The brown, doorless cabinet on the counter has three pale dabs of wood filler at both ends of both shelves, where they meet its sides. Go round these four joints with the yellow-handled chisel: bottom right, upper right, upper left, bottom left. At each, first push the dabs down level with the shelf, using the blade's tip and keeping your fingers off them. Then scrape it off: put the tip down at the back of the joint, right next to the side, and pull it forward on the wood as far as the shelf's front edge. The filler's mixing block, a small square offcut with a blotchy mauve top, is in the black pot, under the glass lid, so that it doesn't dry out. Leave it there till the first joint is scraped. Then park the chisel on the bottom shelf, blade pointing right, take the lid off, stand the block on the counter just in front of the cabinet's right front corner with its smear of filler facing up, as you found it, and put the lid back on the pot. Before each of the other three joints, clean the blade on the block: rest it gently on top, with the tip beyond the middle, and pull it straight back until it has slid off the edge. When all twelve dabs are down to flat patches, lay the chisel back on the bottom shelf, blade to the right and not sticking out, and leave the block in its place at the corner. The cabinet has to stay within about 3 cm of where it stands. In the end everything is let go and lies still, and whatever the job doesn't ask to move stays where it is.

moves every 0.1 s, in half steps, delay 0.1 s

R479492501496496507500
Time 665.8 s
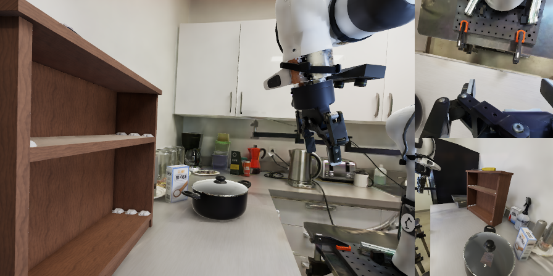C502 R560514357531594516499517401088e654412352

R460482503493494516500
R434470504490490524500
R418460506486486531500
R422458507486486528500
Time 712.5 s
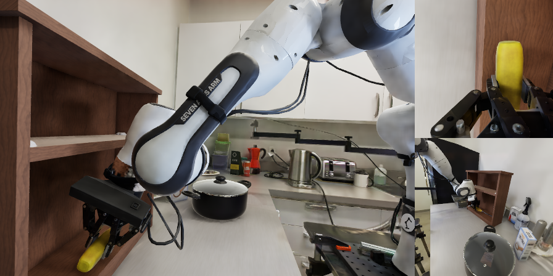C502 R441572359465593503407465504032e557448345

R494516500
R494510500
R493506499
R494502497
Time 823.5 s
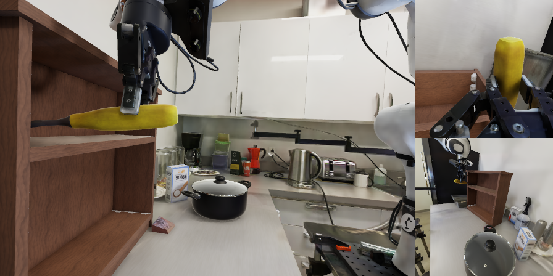C502 R471498319501596473501473404035e589417350

R492522506
R492522506
R500500500500500500490
R500500500
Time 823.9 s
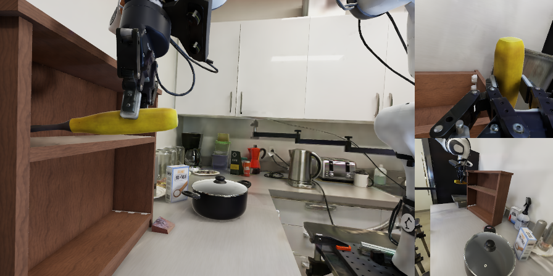C502 R471499319502596473501473404035e589417350

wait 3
R500494500497496500490
R499488501494492500490
R497492508499496501490
R494498517504502504490
R497504514501500501490
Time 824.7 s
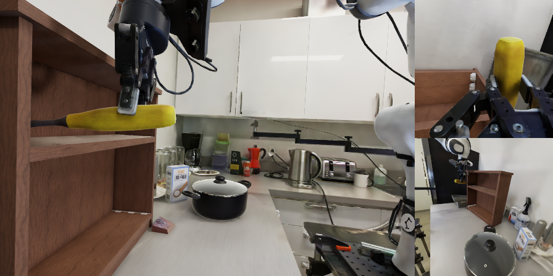C502 R470498319501596473501473404035e589417350

R499504507501498499490
R500508506
R499512504
R499516504500496497490
R499520504
R499524504500496494490
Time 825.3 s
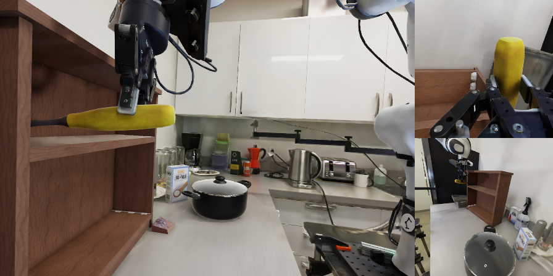C502 R470498320501596473501473404035e588418350

R499524504500496494490
R499524504500496494490
R497524506
R500500500500500500490
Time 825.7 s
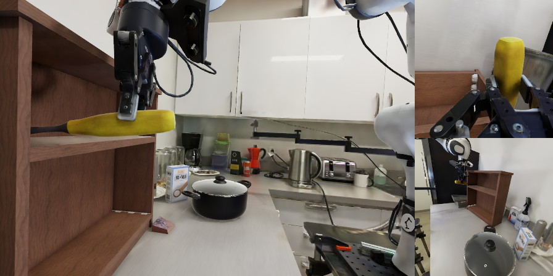C502 R470500320502596473501473404035e588418349

R500500500
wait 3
R499490499497496500490
R494478497494492500490
R487482504499496501490
R483492514504502504490
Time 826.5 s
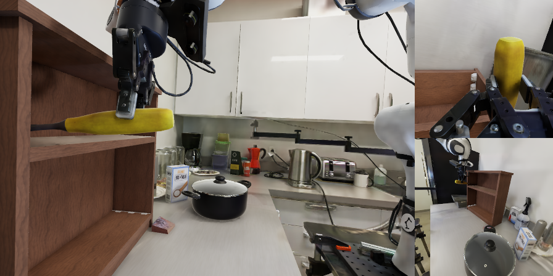C502 R469498319501596473502473404035e588418349

R486502511503500500490
R490508507500498497490
R492512506
R492516506
R493520504
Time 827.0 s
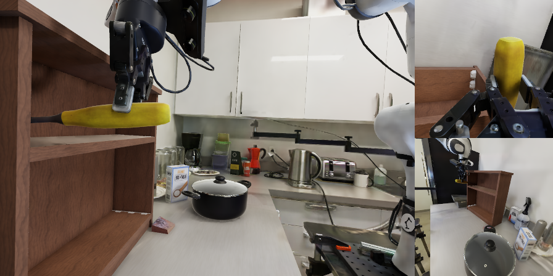C502 R468497320500596473501473404035e587418349

R493522504500496494490
R493522504500496494490
R492522503500496494490
R493522504500496494490
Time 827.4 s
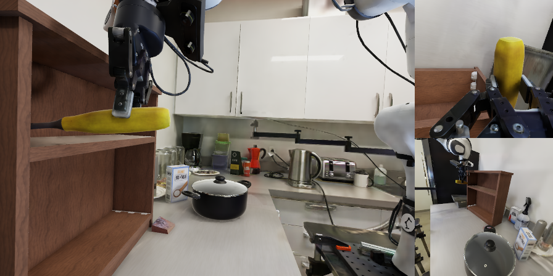C502 R468499320501596473501473404035e586419349

R493522504
R493520504499496496490
R493520504499496496490
R493522504499496496490
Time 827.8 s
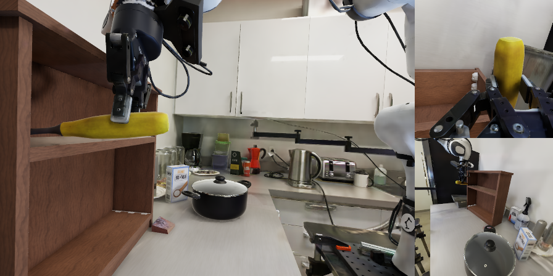C502 R468501320502596474501474404035e586419348

R500500500500500500490
R500500500
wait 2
R511504500
R523508497
R535510496
R549510496
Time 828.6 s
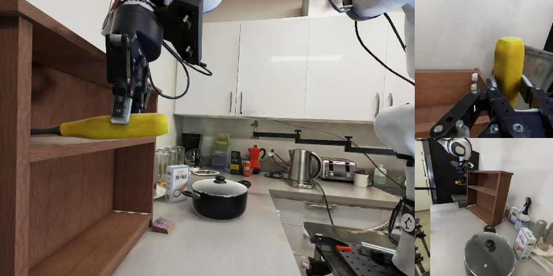C502 R468501319502596473501473404035e587419349

R561508496
R568508497
R571508500
R574508500
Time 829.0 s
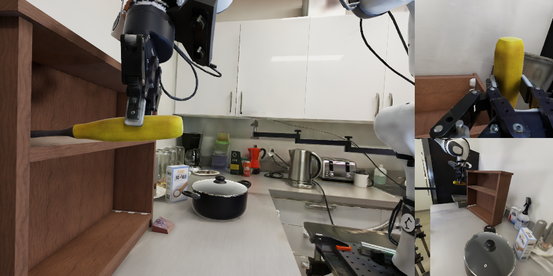C502 R474501318502596472501472404035e591416350

R575508501
R576508500
R578508501
R578506501
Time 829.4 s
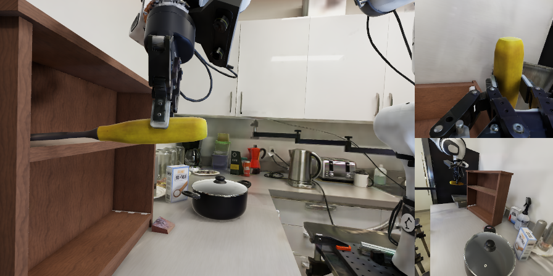C502 R483502317503596472500472404035e599413353

R581506501
R581506501
R581506501
R581506501
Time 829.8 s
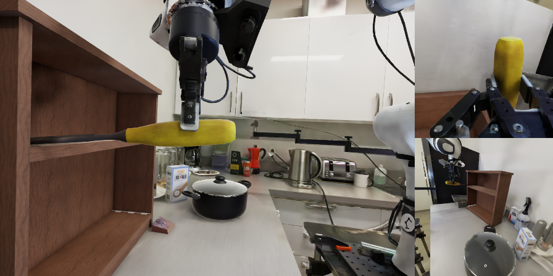C502 R493502316503596472500472404035e606410356

R581506501
R581506501
R588516511
R595526521
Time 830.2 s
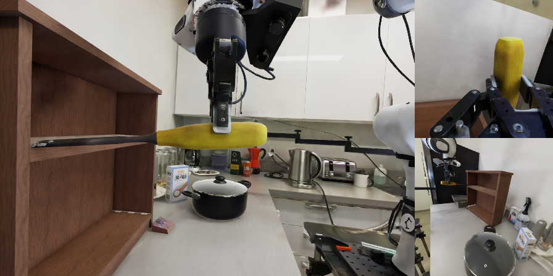C502 R502502315503596472500472404035e614408359

R588528526
R578536544503502503490
R568540559504504504490
R555542569506504503490
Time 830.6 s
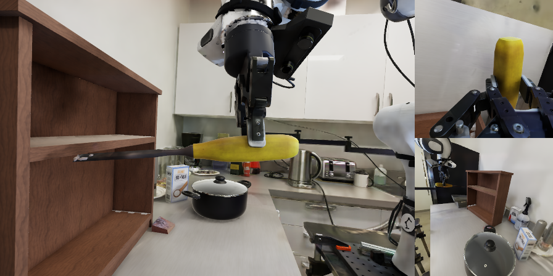C502 R514507319504596473500473404035e623408364

R540544582506506503490
R525544591506506503490
R514544593506506503490
R508544596506504503490
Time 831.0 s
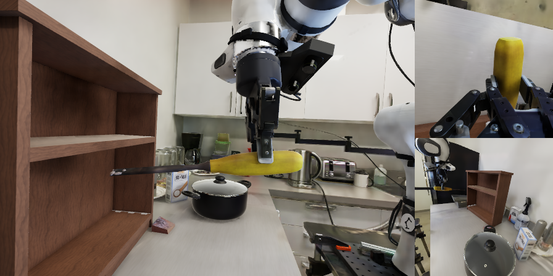C502 R518513329504597475496475403035e627408367

R506546596506504500490
R504544592506504500490
R501546595507504501490
R499550595507502501490
